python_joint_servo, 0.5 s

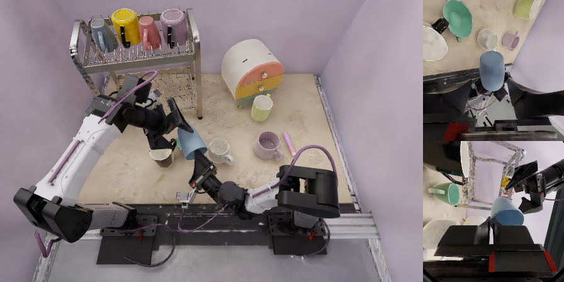R joints 78 101 28 76 34 -105, 203 56 193, 72 69 5, -19 12 97, 5. L joints -21 77 81 -64 25 -50, 235 109 260, 26 -56 -79, 28 -74 61, 89. Camera -114 10 858, 49 -1 -87, 0 -100 1
right.servo_j([1.356, 1.756, 0.495, 1.330, 0.595, -1.834])
right.gripper.move(0.005)
left.servo_j([-0.368, 1.336, 1.420, -1.123, 0.439, -0.875])
left.gripper.move(0.089)

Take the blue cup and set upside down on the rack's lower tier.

right.servo_j([1.356, 1.752, 0.495, 1.328, 0.595, -1.834])
right.gripper.move(0.000)
left.servo_j([-0.418, 1.332, 1.327, -0.928, 0.361, -0.956])
